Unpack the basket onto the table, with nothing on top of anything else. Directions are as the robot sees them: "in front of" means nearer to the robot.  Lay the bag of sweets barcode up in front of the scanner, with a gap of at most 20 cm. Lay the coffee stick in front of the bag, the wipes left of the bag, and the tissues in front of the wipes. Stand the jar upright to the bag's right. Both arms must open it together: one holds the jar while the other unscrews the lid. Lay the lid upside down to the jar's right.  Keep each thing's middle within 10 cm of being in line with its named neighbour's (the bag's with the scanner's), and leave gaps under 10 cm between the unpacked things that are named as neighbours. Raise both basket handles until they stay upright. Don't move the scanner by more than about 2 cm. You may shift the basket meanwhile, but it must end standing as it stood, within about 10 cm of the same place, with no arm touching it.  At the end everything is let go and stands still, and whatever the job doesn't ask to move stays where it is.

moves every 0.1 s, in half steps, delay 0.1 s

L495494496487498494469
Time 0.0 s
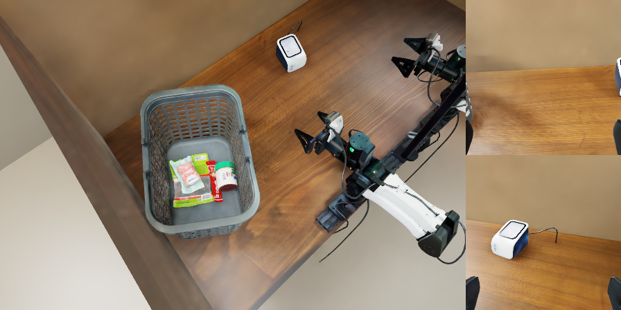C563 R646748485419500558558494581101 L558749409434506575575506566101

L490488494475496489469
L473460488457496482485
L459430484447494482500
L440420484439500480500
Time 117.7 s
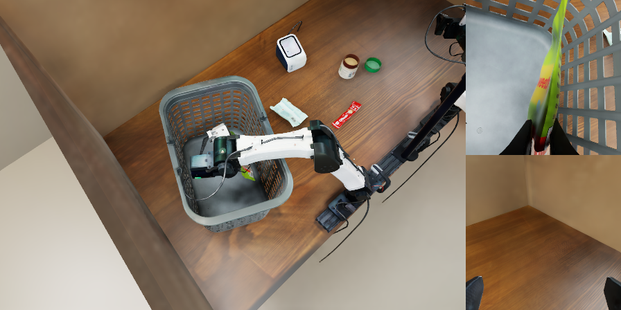C563 R696739515500517598600498500095 L499755388505576565588466533013

L519342534487506559490
L535338542484506562490
L542350543483502561490
L552366541487496557490
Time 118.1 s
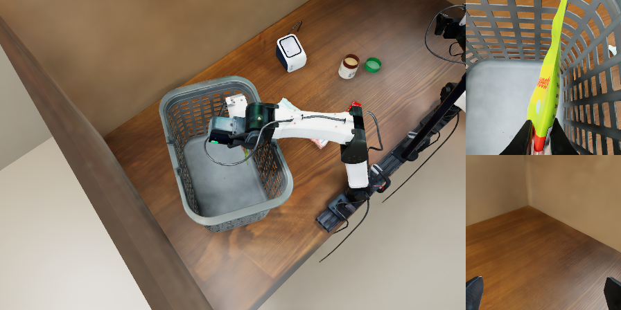C563 R696739515500517598600498500095 L503728395480577561596501529013

L563380540490492549490
L575400542498490540490
L578410544505490535490
L590430552518492525490
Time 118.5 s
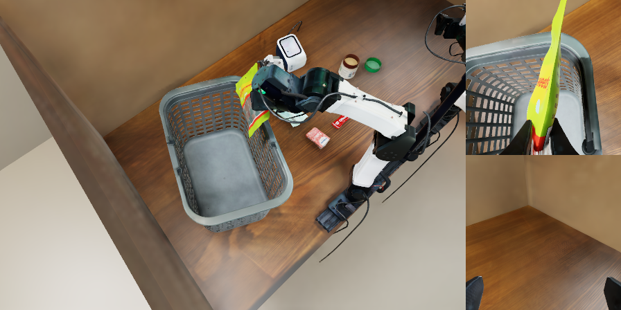C563 R696739515500517598600498500095 L515702405454565560589536528013

L596444560528496516490
L602488578536506491490
L600524592543516471490
L591574603538524446490
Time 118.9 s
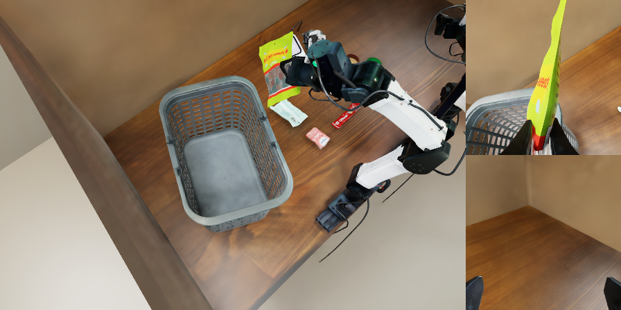C563 R696739515500517598600498500095 L535688417449545573584545530013

L589604609533532429490
L587622604524534418490
L591628600519534412490
L592632590510530407490
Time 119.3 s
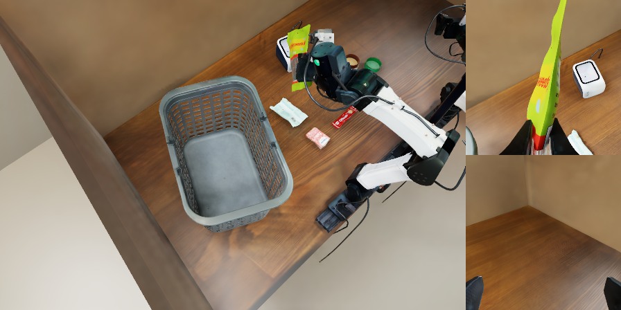C563 R696739515500517598600498500095 L549701434476541588597514520013

L591638584503528403490
L584650581493520400490
L581660578484512398490
L572666576477500397490
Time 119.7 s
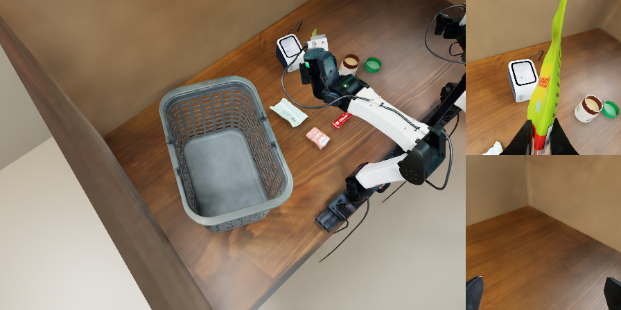C563 R696739515500517598600498500095 L562719448507539592596472504013

L563668574471490400490
L551674574466478404490
L542678572461468407490
L527686564461458415490
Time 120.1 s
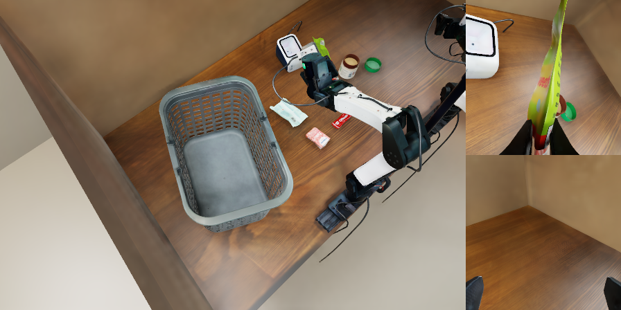C563 R696739515500517598600498500095 L572741463524538589575434507013

L515694557462452424490
L504696529466456441490
L498692509471464457490
L495660491476474472490
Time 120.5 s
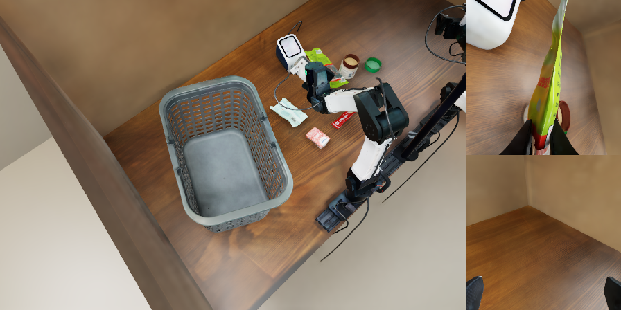C563 R696739515500517598600498500095 L576765474522538590548416524013

L496632483480482483490
L497588482485490490490
L500560482487492494490
L501542483490494497490
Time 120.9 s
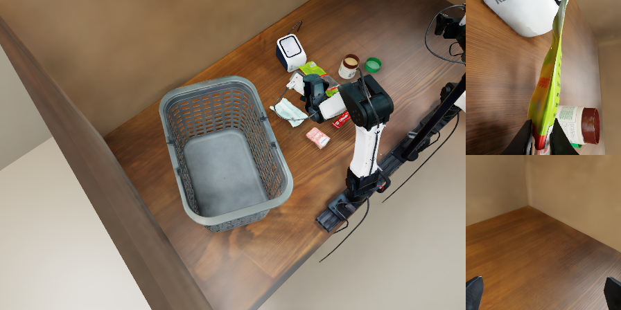C563 R696739515500517598600498500095 L576779474519541589539414532012

L501538483491496498490
L501538483491496498490
L503540481490496497490
L500536484491496498490
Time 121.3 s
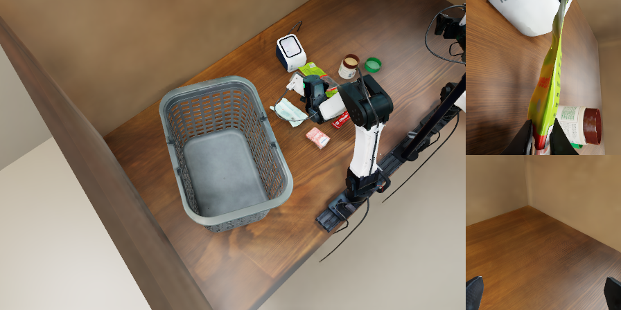C563 R696739515500517598600498500095 L576781474519542589538414533012

L499522492494498498490
L498508496
hold
hold
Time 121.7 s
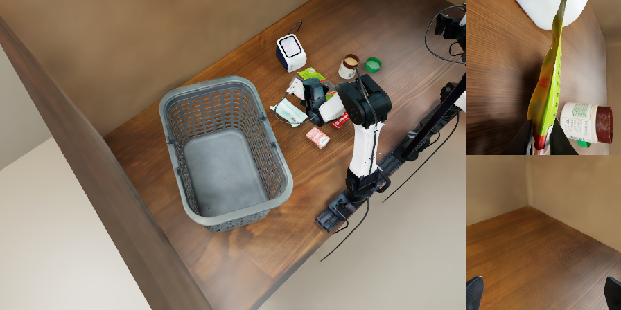C563 R696739515500517598600498500095 L576784472518545588537414536012

L498500499500500500540
L498500499500500500540
L498502493500500500540
L499504489500500500519
